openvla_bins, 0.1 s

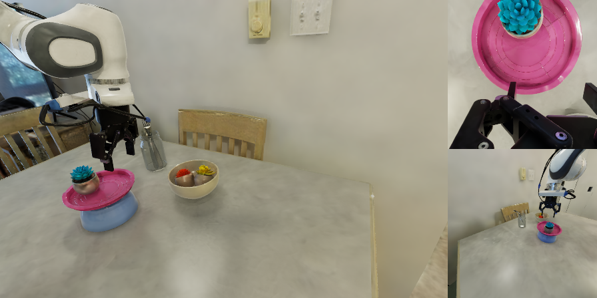R -272 33 588, -7 89 44, 22 -42 88, 84. Camera 428, -7 -89 -45

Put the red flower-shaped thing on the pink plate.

137 128 132 126 128 126 245
